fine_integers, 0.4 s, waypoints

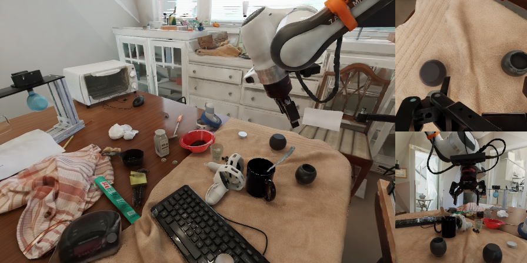R 440 -130 190, -38 -32 -87, -55 83 -6, 88. Camera 382 544 503, 45 -73 -51, -85 -52 0
44011,-13004,19001,7431,-25477,2817,8756

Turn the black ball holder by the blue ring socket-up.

49169,-21357,8495,8622,-20985,4204,8757
